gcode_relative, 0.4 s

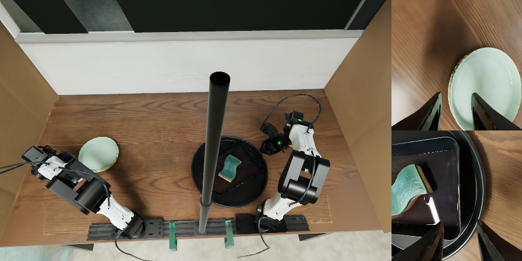R 297 -304 127, 20 31 -93, 47 -86 -18, 34. L 273 553 114, 55 16 -82, 71 -60 36, 32. Camera -156 33 998, 54 -3 -84, -4 -100 1

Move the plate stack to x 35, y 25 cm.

T1 G91 G1 X0.0 Y0.0 Z0.0 A0.0 B0.0 C0.0 S33.7
T2 G91 G1 X-0.2 Y-0.2 Z-0.1 A0.0 B0.0 C0.0 S31.6
